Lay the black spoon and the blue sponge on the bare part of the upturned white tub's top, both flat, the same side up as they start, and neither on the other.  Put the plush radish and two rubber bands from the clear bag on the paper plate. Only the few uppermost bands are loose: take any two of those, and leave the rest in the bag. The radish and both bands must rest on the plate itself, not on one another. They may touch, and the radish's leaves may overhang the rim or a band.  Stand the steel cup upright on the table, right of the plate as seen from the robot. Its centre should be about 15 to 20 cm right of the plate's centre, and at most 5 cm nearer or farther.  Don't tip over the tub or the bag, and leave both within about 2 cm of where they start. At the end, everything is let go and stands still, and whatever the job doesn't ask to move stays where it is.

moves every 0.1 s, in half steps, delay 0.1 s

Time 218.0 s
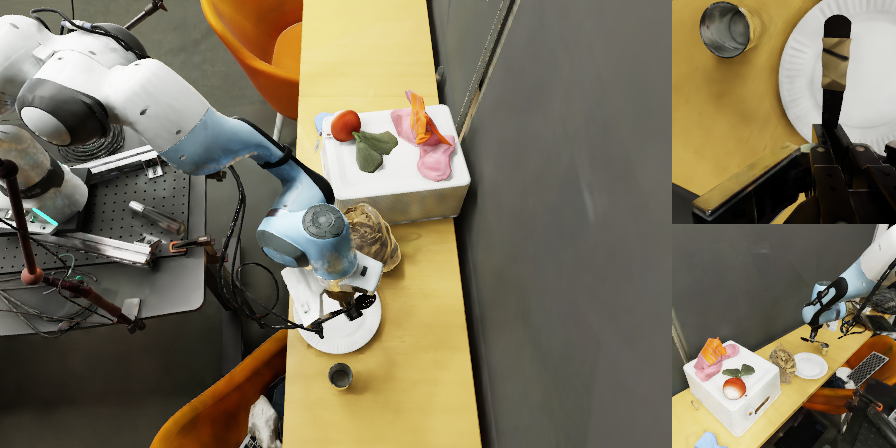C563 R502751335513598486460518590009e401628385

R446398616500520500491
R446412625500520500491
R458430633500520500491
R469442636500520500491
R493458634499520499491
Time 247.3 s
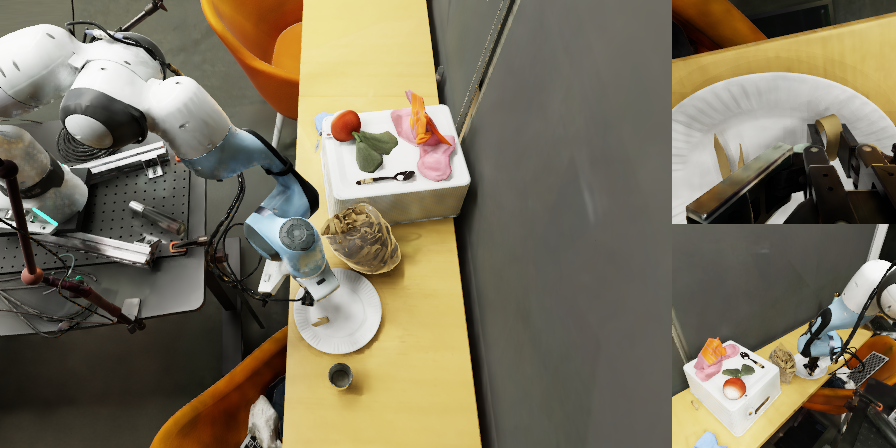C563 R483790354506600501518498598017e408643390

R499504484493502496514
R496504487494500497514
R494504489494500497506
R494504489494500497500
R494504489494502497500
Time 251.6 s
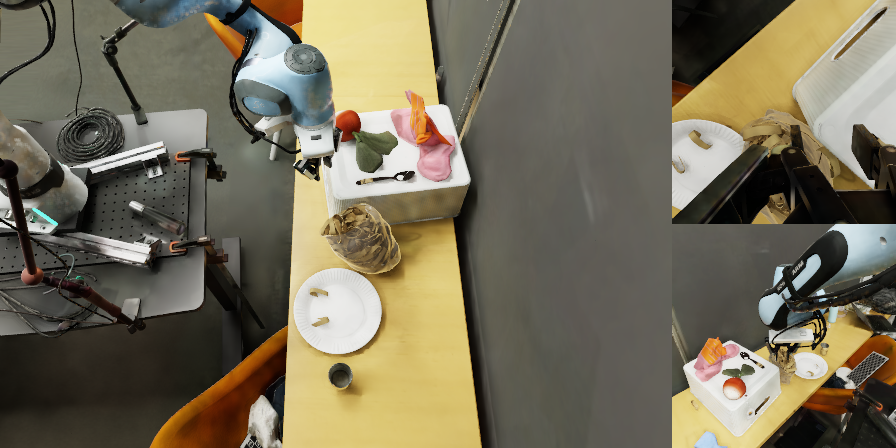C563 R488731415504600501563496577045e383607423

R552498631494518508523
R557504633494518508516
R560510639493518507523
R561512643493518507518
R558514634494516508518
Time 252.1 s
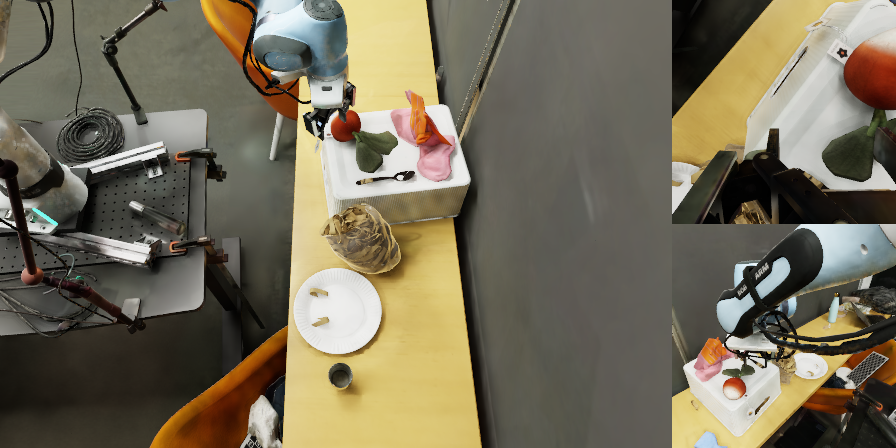C563 R494728443503600502573497568080e384613431

R555514623496516507509
R545516579496510507508
R533516541497506506500
R523516514497502506500
R517512503497500506500
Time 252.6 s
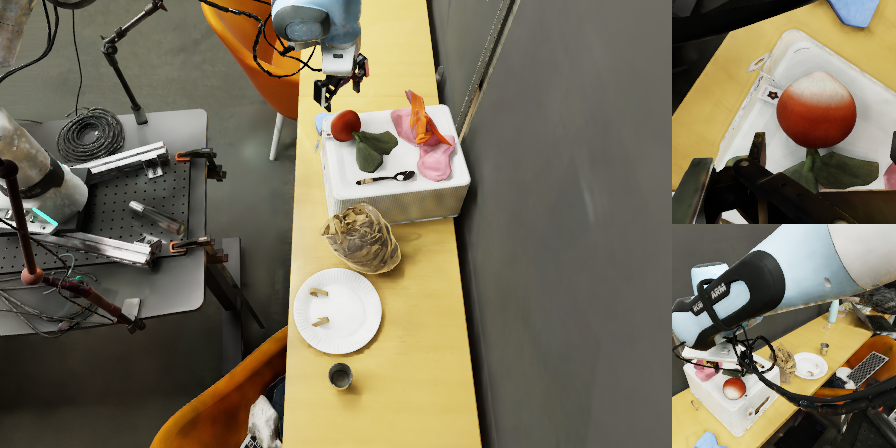C563 R499729458502600500578498563089e387622437

R513508499499500507500
R511508500500500506500
R513504501
R513500510
R509494514
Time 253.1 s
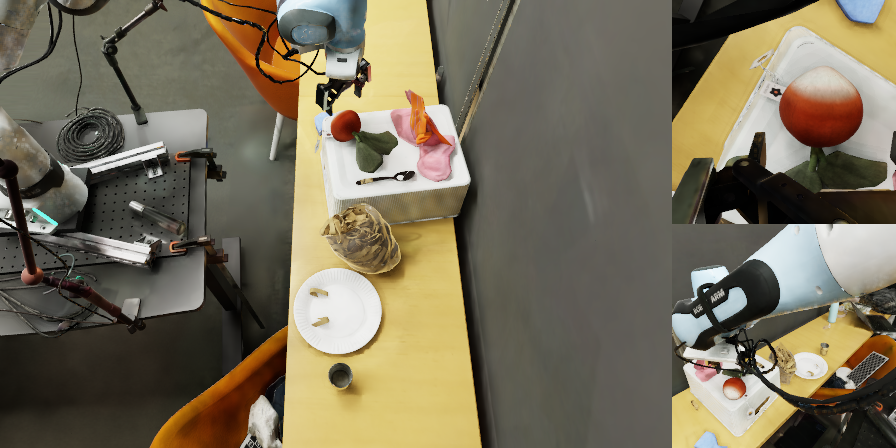C563 R500731457499600499578501563089e389625437

R506492514
R501494507
hold
hold
R499500496
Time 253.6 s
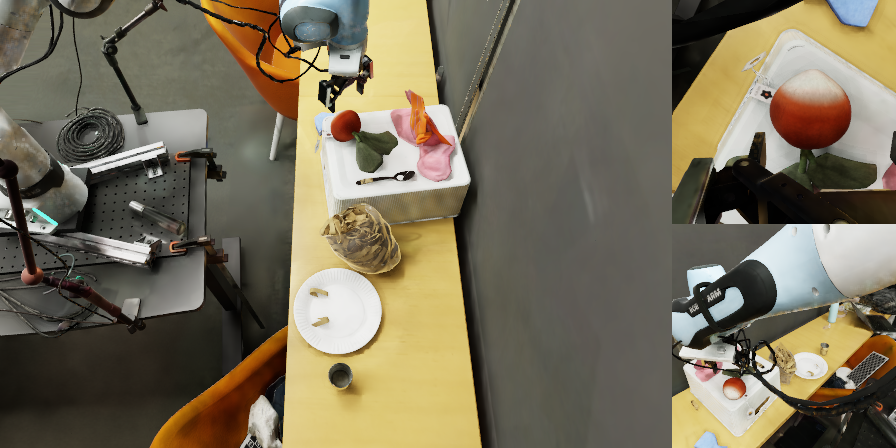C563 R501730458499600500578500563089e390626437

hold
hold
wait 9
R496532501
R494564503
R497584503
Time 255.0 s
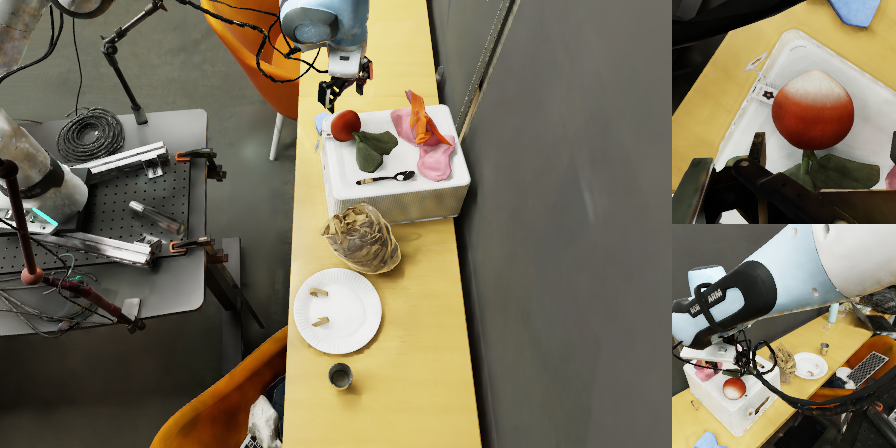C563 R500732458498600500578502563089e390627437

R506594503
R513592501
R516588501
R518558504
R520532506503498494500
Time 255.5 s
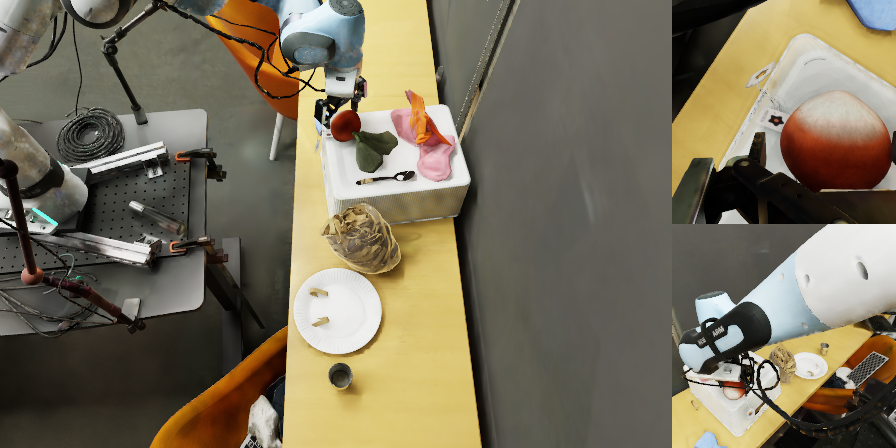C563 R498749458497600499578503562089e392632438

R523512508503498494500
R524502510503498494500
R523502508503498494500
R523502508
R520504506501498496460
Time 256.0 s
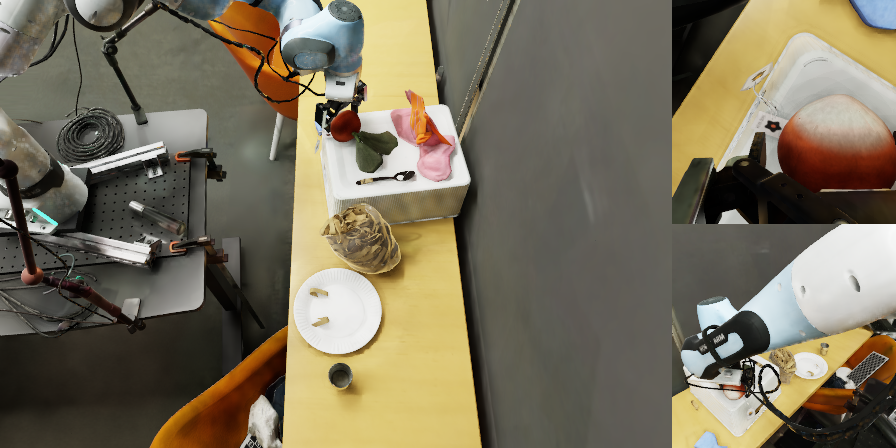C563 R499749458498600499578502562089e393634438

R514506503500498497460
R508506500500498497460
R504504501500498500460
R501502501500500500460
R500502500500500500460
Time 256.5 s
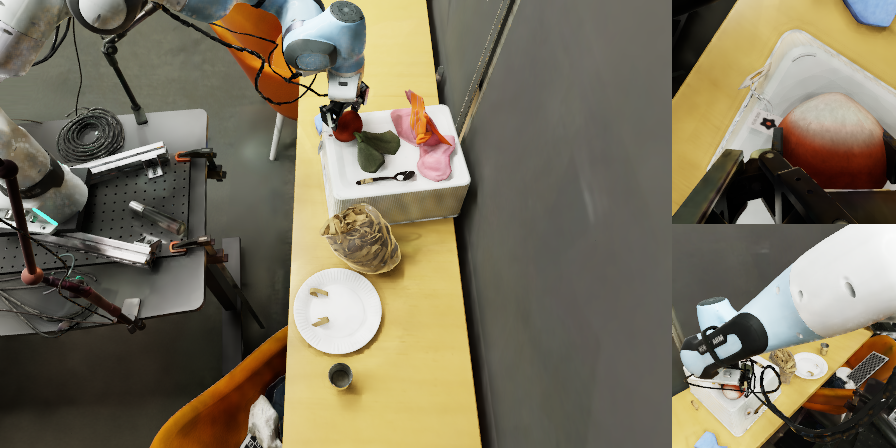C563 R501750459499600500578501563065e394636438

R499500499500500500460
R499500499500500500460
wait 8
R497464497
R496430496
R487392479
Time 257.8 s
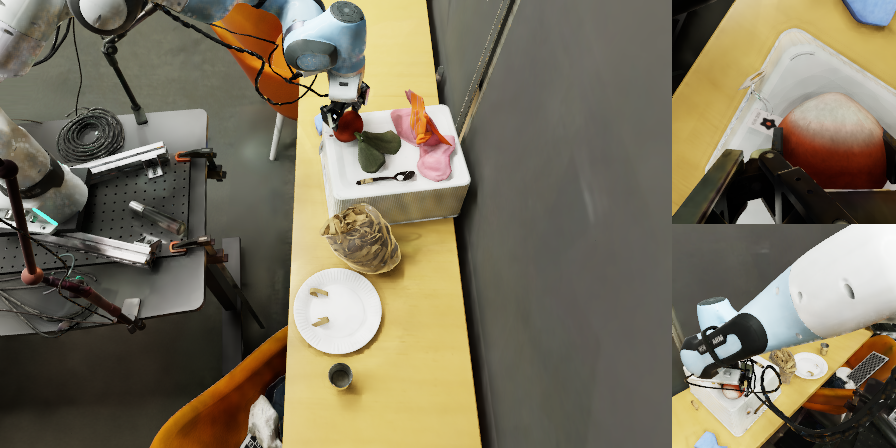C563 R502749458500600500578500563065e393634438

R473362462500498503490
R449372421499492504490
R431392388497488506490
R414428363497484506490
R408454354497482506490
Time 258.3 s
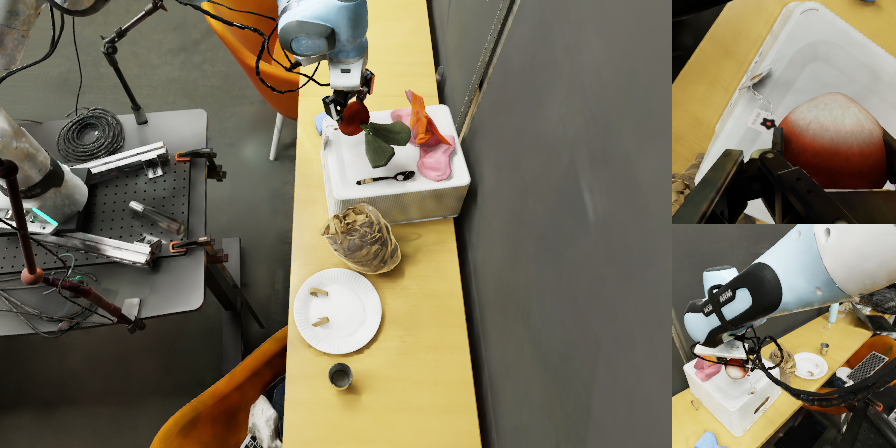C563 R502729445503600499575498566065e389622434

R411472352497482503490
R416478354499482501490
R425482354497482500490
R433482354499480499490
R443484356499480499490
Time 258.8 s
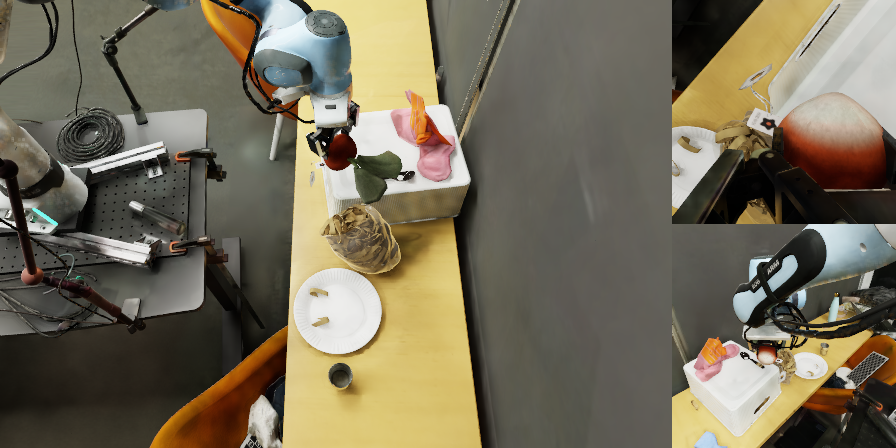C563 R494727415505600497568499573065e384610426

R450486357500480500490
R460490359500480500490
R467492360500480497490
R476498363500480497490
R480502367500480497490
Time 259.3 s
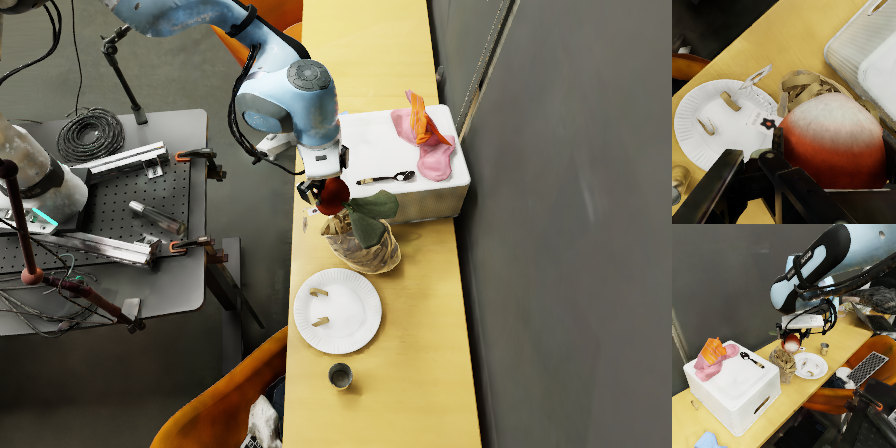C563 R490727384506600495560500580065e385606415

R489516373501480496490
R497530378501480496490
R506558390501480496490
R515580397501480496490
R531608418501480496490
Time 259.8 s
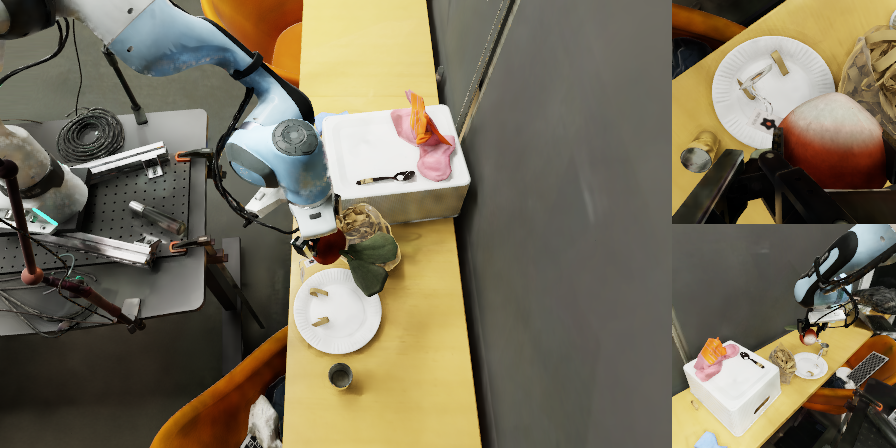C563 R488733358509599495551499586065e391610405

R542626432499478496490
R549642450499480496490
R552648462499482496490
R552646473500484494490
R551642480500488494490
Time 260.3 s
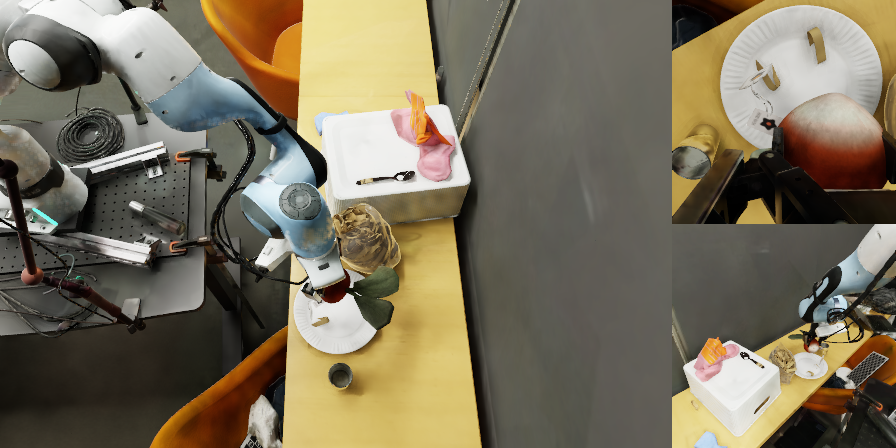C563 R492758346511599495541500591065e401626396

R548634489501492496490
R545628497501494496490
R542610503501496496490
R540596506501496496490
R535576507503498494490
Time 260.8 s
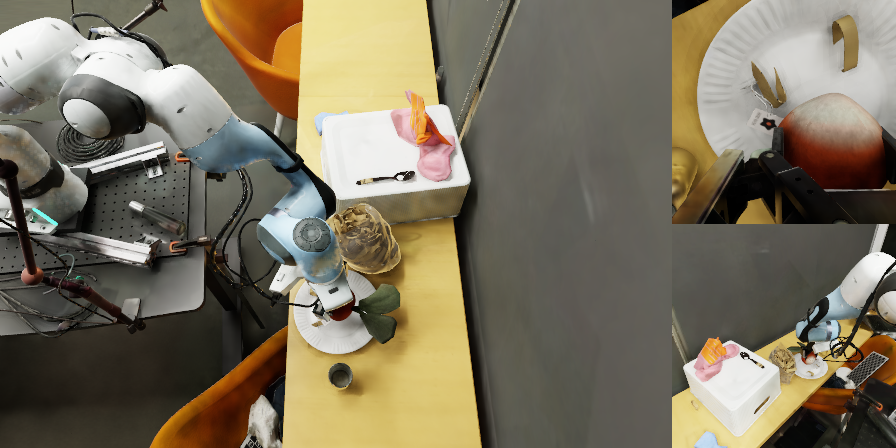C563 R495781344511599495538501593065e408644392

R531562506503500494490
R527538504503500494490
R524518504
R521506507
R514508508
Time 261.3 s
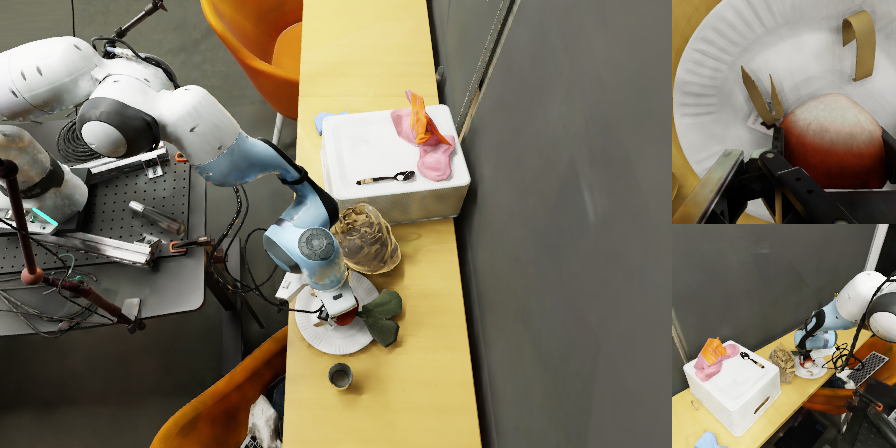C563 R497788343512599494537501593065e409652390

R508502508504500499524
R501498507504500499524
R499498507501500499524
R499498507501500499517
R497496506501500499508
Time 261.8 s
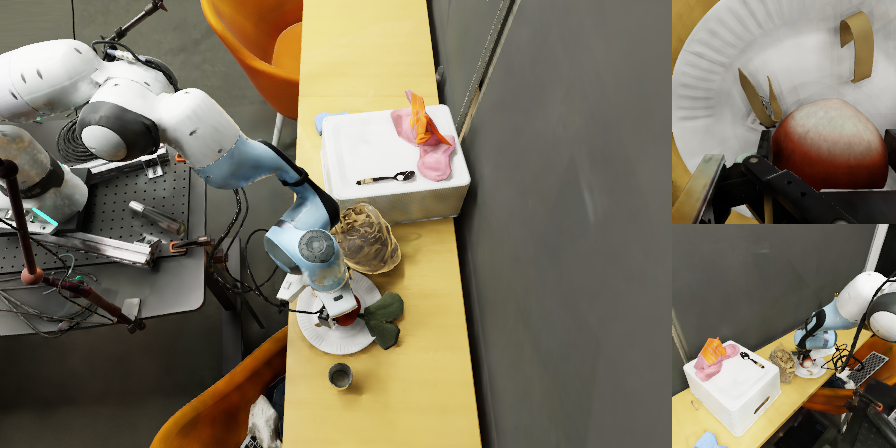C563 R498789344513599496538499593089e409653389

R497494506
R497494503
R497494503
R497494503
R497492503
R496492504
R494492503
R494492503
R494494503
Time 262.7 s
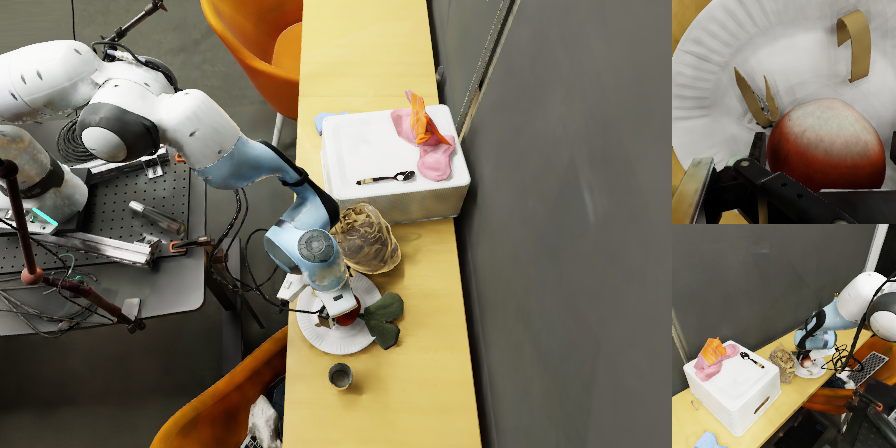C563 R499789344514599496538499593089e409653389

R494496503
R496498501
R496498501
hold
hold
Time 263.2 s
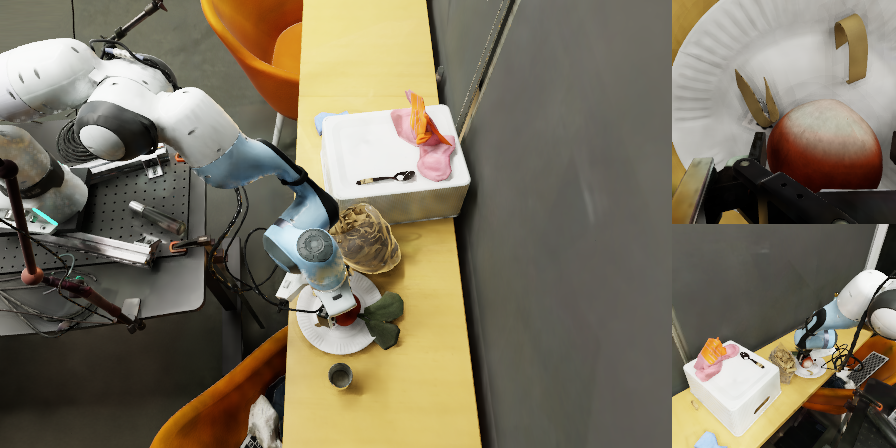C563 R498788344513599496538498593089e409651389

hold
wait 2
R497472500
R493444501
R484406504
R473380507
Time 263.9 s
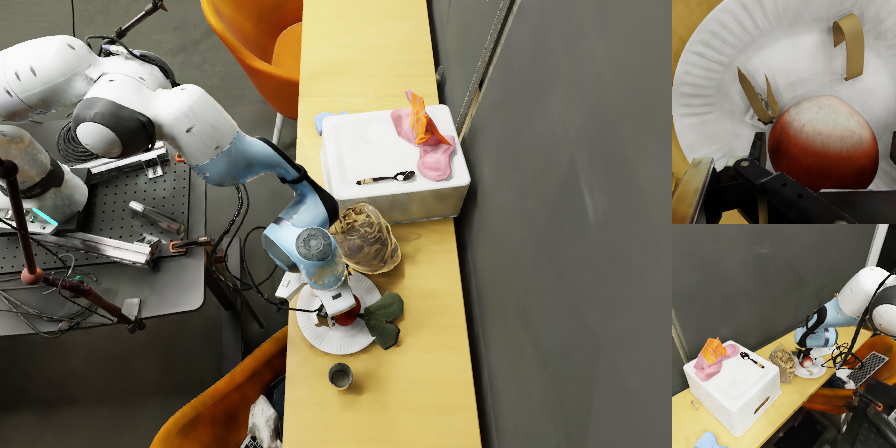C563 R498783344514599497538498593089e408646390

R455368514497496503500
R435366520497494503500
R417372527497492506500
R405378530496492504500
R398382531496490504500
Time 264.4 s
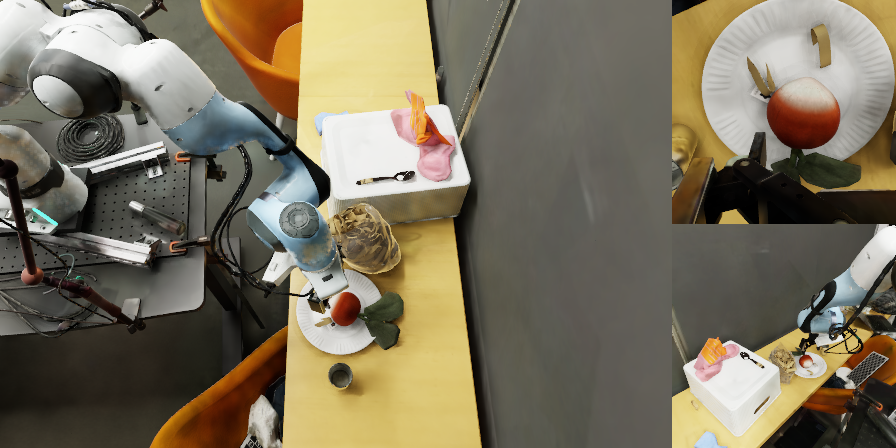C563 R492760348516599497534497594089e401626394

R397384530494490503500
R404394526494490503500
R412402523494492503500
R438432511496494501500
R460458503
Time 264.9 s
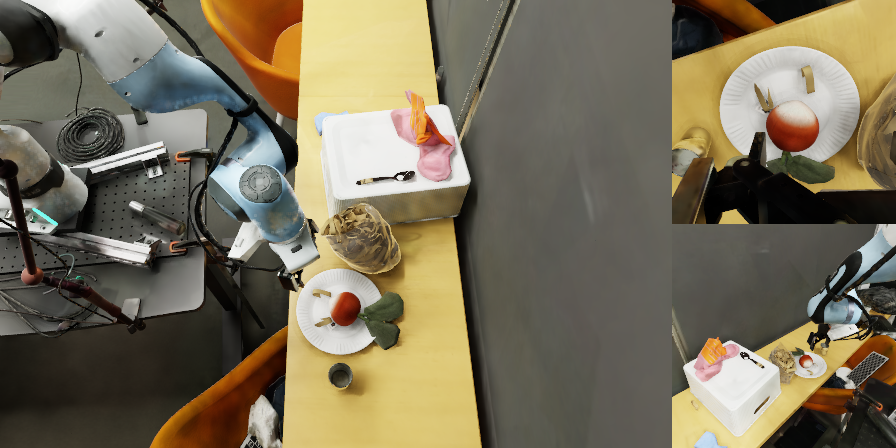C563 R477743354515599497529498596089e390607398

R480480492
R491492486
R500496483493500501500
R503494483493500501500
R506494486
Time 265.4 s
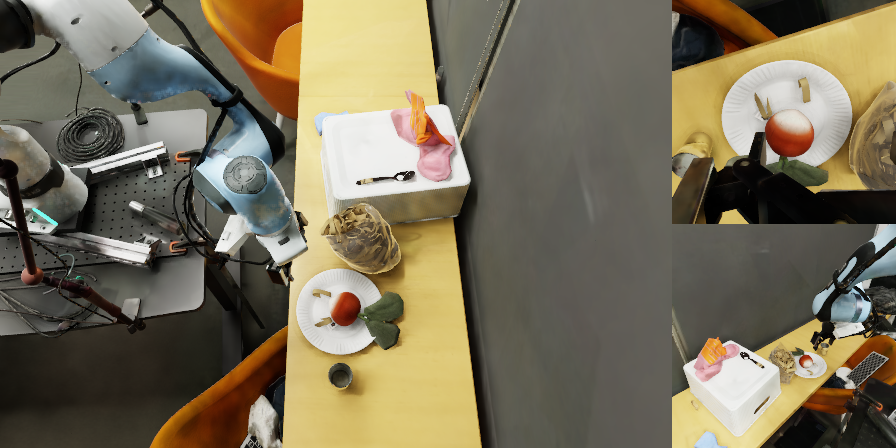C563 R474740354515599497527499596089e386603398

R507496490
R506498494
R506500497
R506502497
R504502499
